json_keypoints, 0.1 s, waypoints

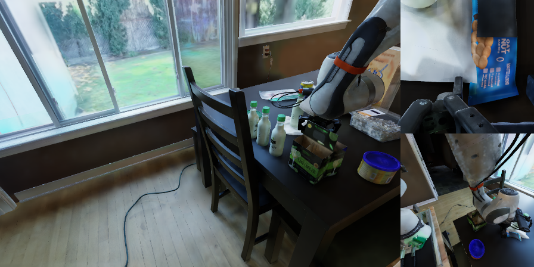R 511 -282 14, 14 -17 -98, -76 -65 0, 65. Camera 105 394 494, 77 -33 -54, -44 -89 -8
{"arm": {"points": [493.9, -262.0, 130.6, 543.4, -254.1, 13.5, 478.5, -309.5, 13.5]}}

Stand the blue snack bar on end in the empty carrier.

{"arm": {"points": [495.9, -262.4, 126.9, 547.1, -256.1, 10.5, 482.7, -311.9, 10.3]}}
